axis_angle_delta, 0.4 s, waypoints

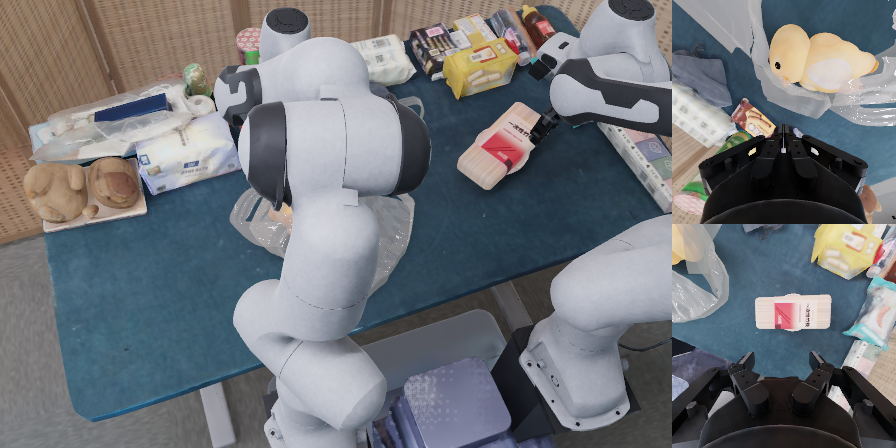R 364 -316 233, 12 7 -99, 51 -86 0, 85. L 558 183 165, 16 8 -98, -77 63 -7, 1. Camera -339 299 1254, 50 -13 -86, -26 -97 0

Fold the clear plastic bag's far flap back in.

right position: 0.0 0.0 0.0; rotation: 0.32 -0.95 0.01 0.1; gripper: 8.5
left position: 0.4 0.2 -4.5; rotation: -0.44 -0.05 -0.90 1.2; gripper: 0.0
